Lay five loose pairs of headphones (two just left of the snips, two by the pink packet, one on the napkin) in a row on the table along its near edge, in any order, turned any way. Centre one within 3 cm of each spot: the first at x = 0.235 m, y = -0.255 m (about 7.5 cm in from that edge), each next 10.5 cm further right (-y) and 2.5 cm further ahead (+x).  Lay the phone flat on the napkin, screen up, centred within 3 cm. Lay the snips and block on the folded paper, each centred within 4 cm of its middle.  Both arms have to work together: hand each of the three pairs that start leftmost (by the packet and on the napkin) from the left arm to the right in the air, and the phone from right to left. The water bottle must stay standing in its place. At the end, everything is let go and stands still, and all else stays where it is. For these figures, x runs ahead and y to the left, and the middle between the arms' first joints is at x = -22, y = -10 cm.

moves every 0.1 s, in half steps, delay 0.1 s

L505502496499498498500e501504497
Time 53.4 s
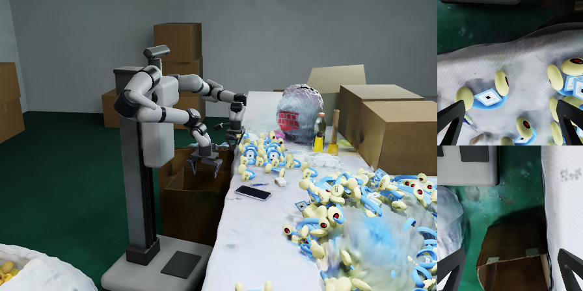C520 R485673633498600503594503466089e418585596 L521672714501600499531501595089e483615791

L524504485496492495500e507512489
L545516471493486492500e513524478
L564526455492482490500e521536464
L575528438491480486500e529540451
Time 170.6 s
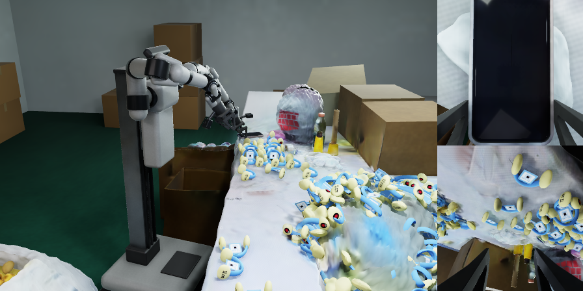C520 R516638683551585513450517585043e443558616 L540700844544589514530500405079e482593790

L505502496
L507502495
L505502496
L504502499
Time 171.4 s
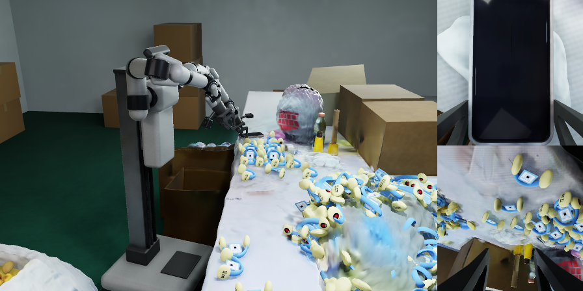C520 R515638683551585513450517585043e443558616 L542700844545588513530499405079e482594790

L499502498500502500511
hold
hold
hold
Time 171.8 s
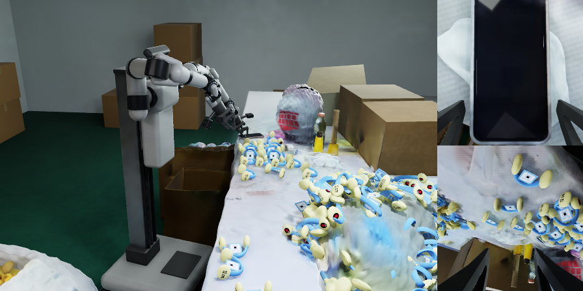C520 R515638683551585513450517585043e443558616 L542700844546588513530499405089e481593790

hold
L496490500
L495478498
L490460497
L490450491
L486428490
L481406490
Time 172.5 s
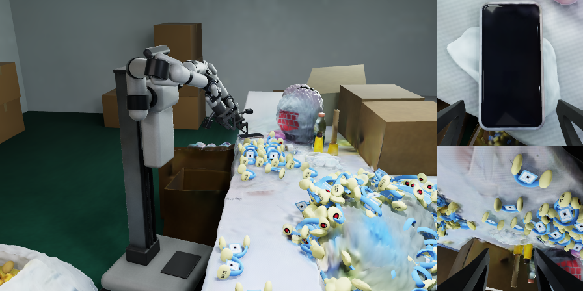C520 R515638683551585513450517585043e443558616 L541692844546588513530499404089e478586791

L486410492500498500460
L490428495500498500460
L490470491499502503469
L491498488499502503490
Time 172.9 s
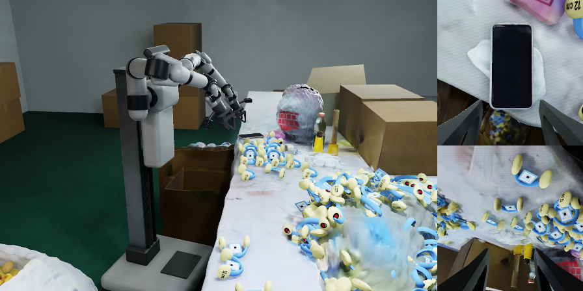C520 R515638683551585513450517585043e443558616 L539675844547587514531499405049e471574793

L493508488
L493510486
L493508488
L494508489
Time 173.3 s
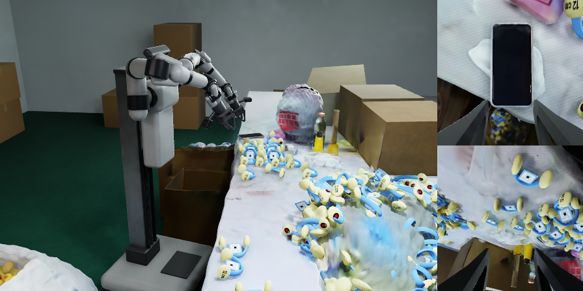C520 R515638683551585513450517585043e443558616 L539675843546587514530499405043e470573793

L496504495
L499502496
L499502496
hold
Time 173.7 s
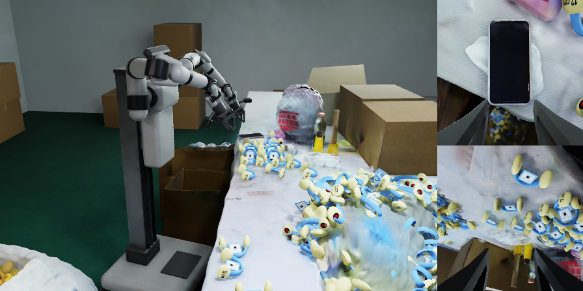C520 R515638683551585513450517585043e444558616 L538676842546588513530499405043e470573793

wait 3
R512518498503504501500e513512500
R536568493509512507500e544546497
R561636492516524515500e578592499
R555696499518530521500e596630507
